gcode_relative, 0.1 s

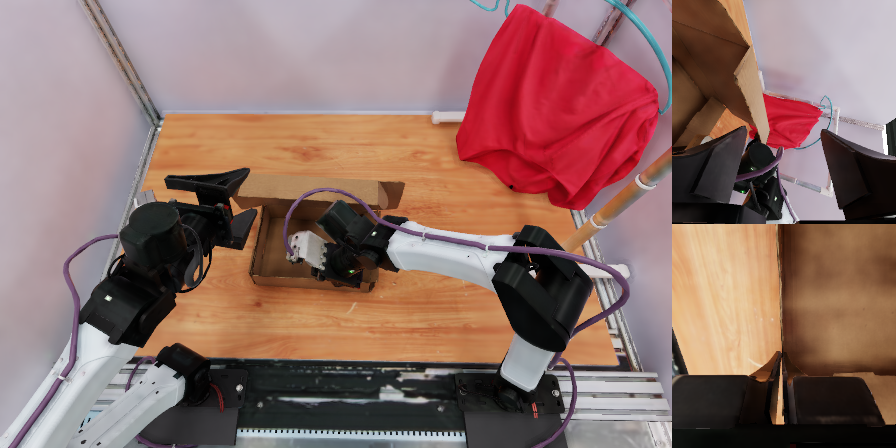R 210 32 53, 4 51 -86, 100 -7 1, 2. L 260 181 308, 94 -22 -27, 27 -1 96, 85. Camera -117 12 855, 51 2 -86, 2 -100 -2

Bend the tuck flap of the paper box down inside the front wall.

T1 G91 G1 X0.0 Y0.0 Z0.0 A0.1 B0.1 C0.1 S0.0
T2 G91 G1 X0.0 Y0.9 Z-0.6 A0.0 B0.2 C0.2 S86.1
